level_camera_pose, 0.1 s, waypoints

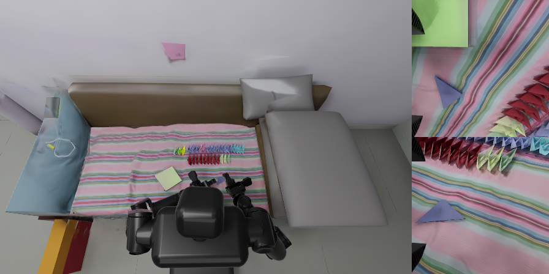R 161 1395 365, -21 84 50, 31 55 -78, 94. L 52 1417 340, 43 84 33, 74 -54 40, 94. Camera 1489, 1 89 46, 100 -1 0
R540849341479584550531555422094 L513854335543584533574446540094

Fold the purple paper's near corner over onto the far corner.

done
